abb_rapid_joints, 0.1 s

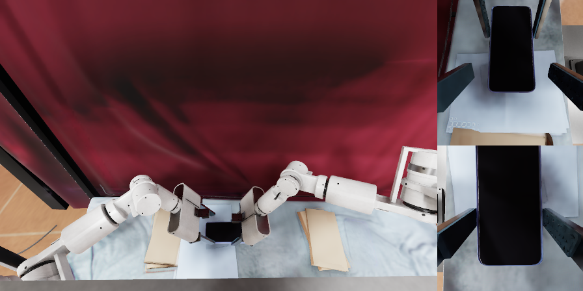R joints -35 83 6 -62 73 55 -37, 379 -55 105, 1 41 -91, 100 -2 0, 78. L joints -108 -94 144 -88 -32 74 35, 381 30 139, 0 -56 -83, -100 0 0, 94. Torso joints 37. Base. Camera 57 -2 866, 71 0 -70, -1 -100 -1
T_ROB_R: MoveAbsJ [-35.3,83.5,5.9,-62.3,72.7,55.2,-36.9], vmax, fine, tool0;
T_ROB_R: g_MoveTo 77.6;
T_ROB_L: MoveAbsJ [-108.5,-94.0,143.5,-87.9,-32.1,73.7,35.4], vmax, fine, tool0;
T_ROB_L: g_MoveTo 94.0;
Set_torso [36.6];
Set_base [0.0,0.0,0.0];

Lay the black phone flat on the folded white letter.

T_ROB_R: g_MoveTo 59.7;
T_ROB_L: MoveAbsJ [-108.2,-94.7,143.8,-86.2,-31.6,72.5,35.8], vmax, fine, tool0;
